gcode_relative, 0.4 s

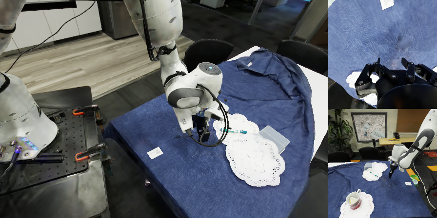R 599 -130 67, 11 -2 -99, 14 99 0, 78. Camera 249 -473 677, 31 62 -72, 93 -37 9

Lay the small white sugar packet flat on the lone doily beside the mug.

G91 G1 X-47.6 Y0.3 Z-0.1 A0.1 B1.4 C3.5 S77.8
